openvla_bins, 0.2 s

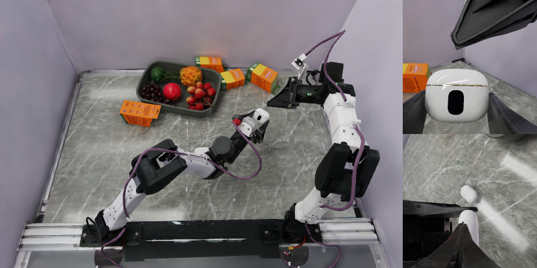R 234 -110 898, -84 -17 51, 53 -12 84, 0. L 202 -57 922, 62 -78 6, 75 56 -35, 54. Camera 961, 1 -53 -85

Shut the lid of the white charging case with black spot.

128 128 128 128 128 128 0 128 128 128 128 128 128 38
